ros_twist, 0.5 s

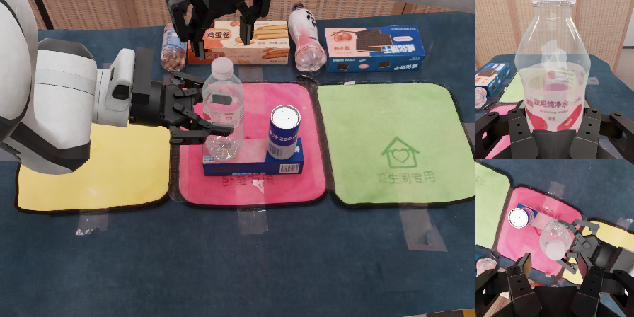R 484 35 331, -1 0 -100, -38 92 0, 60. L 484 37 164, 0 -96 -27, -100 0 1, 54. Camera -1 31 813, 52 -2 -85, -4 -100 0

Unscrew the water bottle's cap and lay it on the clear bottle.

right_twist: {linear: {x: -0.003, y: 0.002, z: -0.076}, angular: {x: 0.00, y: 0.00, z: 0.00}}
right_gripper: {position: 0.056}
left_twist: {linear: {x: 0.000, y: 0.000, z: 0.000}, angular: {x: 0.00, y: 0.00, z: 0.00}}
left_gripper: {position: 0.014}
